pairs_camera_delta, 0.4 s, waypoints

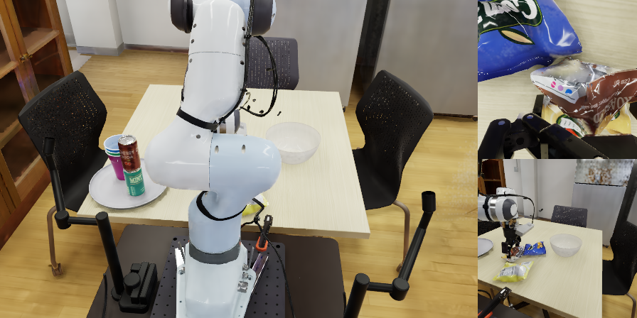R -75 59 1418, 0 81 59, 5 59 -81, 87. Camera 919, 0 -80 -60

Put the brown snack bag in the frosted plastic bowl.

position x=-1 y=+1 z=-2 rotation rx=+0.6 ry=+0.5 rz=+1.0 grip=-43
